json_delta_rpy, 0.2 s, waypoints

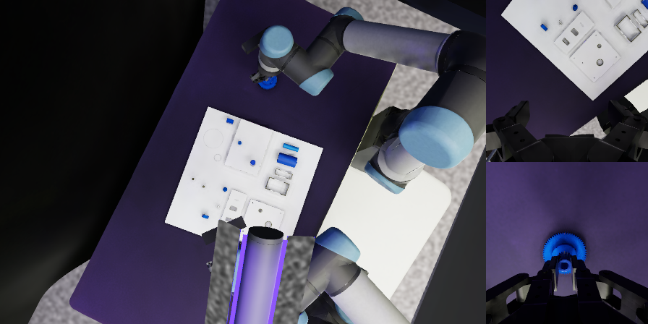R 456 -234 65, 1 0 -100, -51 -86 -1, 14. L 326 258 306, -3 2 -100, -66 -75 0, 85. Camera 373 134 1343, 3 -7 -100, -91 -42 0

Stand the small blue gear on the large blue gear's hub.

{"right": {"position": {"x": 0.0, "y": -0.1, "z": -10.3}, "rotation": {"roll": 0.0, "pitch": 0.2, "yaw": 0.0}, "grip": 0.00}}
